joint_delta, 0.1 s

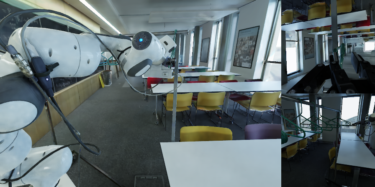R joints 55 -31 -56 -117 20 166 -46, 658 -116 664, 91 26 -32, -27 96 1, 30. Camera -21 -535 731, 70 65 -29, 67 -74 -3

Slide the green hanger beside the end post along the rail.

R513523483533500470501501
